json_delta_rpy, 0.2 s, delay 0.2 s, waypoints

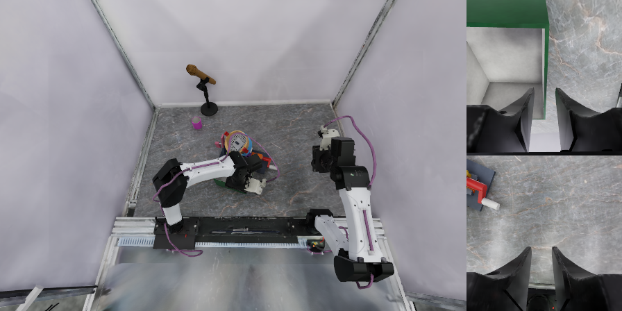R 213 -296 238, 71 5 -70, 8 -100 1, 27. L 177 53 89, 3 1 -100, -95 32 -3, 25. Camera -173 0 971, 50 5 -87, 1 -100 -5

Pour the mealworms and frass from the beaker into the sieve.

{"right": {"position": {"x": -0.3, "y": -0.4, "z": 0.1}, "rotation": {"roll": -0.1, "pitch": -0.2, "yaw": 0.1}}, "left": {"position": {"x": 0.3, "y": 17.7, "z": 81.9}, "rotation": {"roll": -5.4, "pitch": 0.1, "yaw": 5.1}, "grip": 0.78}}
